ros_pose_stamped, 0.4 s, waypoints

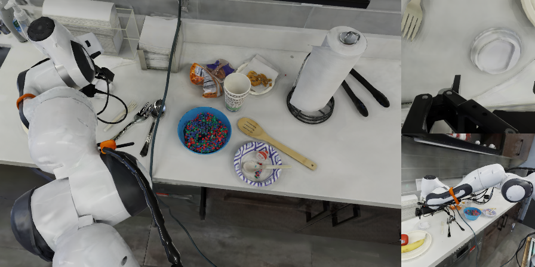R 784 300 90, 30 -4 -95, 22 98 3, 88. Camera 162 -67 915, 45 1 -89, 2 -100 0
pose: {position: {x: 0.7844, y: 0.2999, z: 0.0901}, orientation: {x: 0.110, y: 0.982, z: -0.001, w: 0.155}}
gripper: {position: 0.0881}

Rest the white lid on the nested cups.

pose: {position: {x: 0.7979, y: 0.3177, z: 0.0776}, orientation: {x: 0.095, y: 0.980, z: -0.017, w: 0.172}}
gripper: {position: 0.0880}
